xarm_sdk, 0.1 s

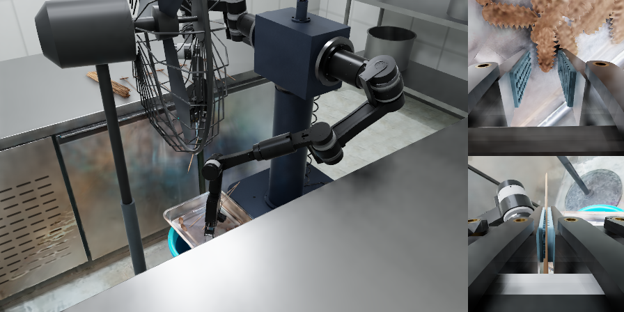R 417 -30 741, 40 68 -61, 31 -73 -61, 1. L 463 96 344, 15 5 -99, 66 74 14, 27. Camera 1024 1099 1522, -46 -69 -56, -83 56 0
right.set_servo_cartesian([416.6, -29.6, 741.1, -134.9, -30.1, -3.9])
right.set_gripper_position(15)
left.set_servo_cartesian([462.8, 95.8, 344.3, 172.0, 4.7, 137.3])
left.set_gripper_position(270)

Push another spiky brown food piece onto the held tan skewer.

right.set_servo_cartesian([416.5, -29.6, 741.1, -134.9, -30.1, -3.8])
right.set_gripper_position(0)
left.set_servo_cartesian([463.0, 95.3, 344.3, 172.0, 4.7, 137.3])
left.set_gripper_position(191)
